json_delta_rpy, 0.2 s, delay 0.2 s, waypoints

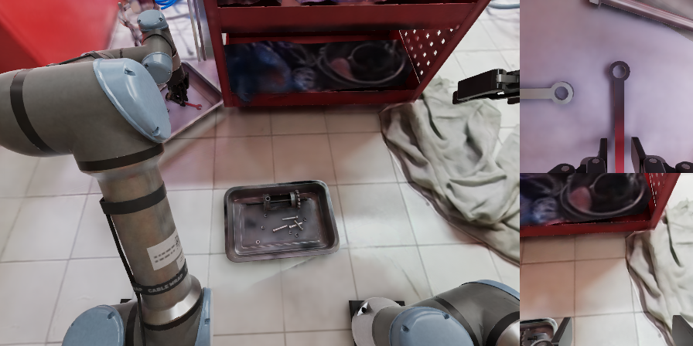R 376 -366 435, 48 -2 -88, -2 -100 1, 87. L 739 297 20, 0 0 -100, 95 -31 0, 25. Camera 75 2 768, 44 1 -90, 0 -100 -1

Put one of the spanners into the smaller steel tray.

{"left": {"position": {"x": -0.8, "y": 0.4, "z": -1.9}, "rotation": {"roll": 0.2, "pitch": 0.3, "yaw": 0.4}, "grip": 0.25}}
